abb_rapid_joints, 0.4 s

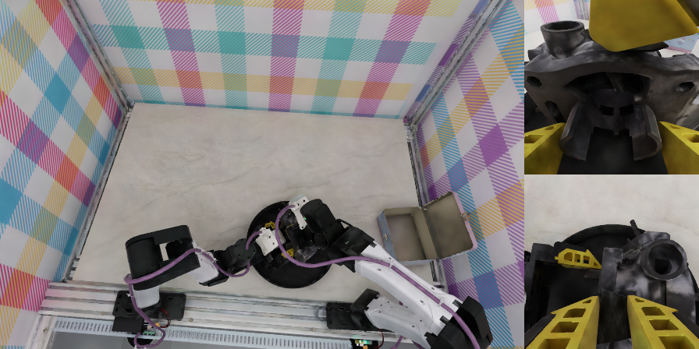R joints 44 62 43 -33 1 8, 218 -100 140, 45 41 -79, 60 -79 -7, 22. L joints -65 107 26 62 -9 -2, 201 -70 67, 53 -79 -32, -83 -55 -2, 75. Camera -90 -10 1000, 48 1 -88, 5 -100 1
T_ROB_R: MoveAbsJ [43.9,62.4,42.7,-32.6,0.9,7.8], vmax, fine, tool0;
T_ROB_R: g_MoveTo 22.1;
T_ROB_L: MoveAbsJ [-65.4,107.3,26.5,62.3,-8.9,-1.5], vmax, fine, tool0;
T_ROB_L: g_MoveTo 75.0;

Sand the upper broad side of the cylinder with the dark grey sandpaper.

T_ROB_R: MoveAbsJ [40.0,61.0,40.6,-31.3,1.4,6.6], vmax, fine, tool0;
T_ROB_R: g_MoveTo 16.9;
T_ROB_L: g_MoveTo 70.1;
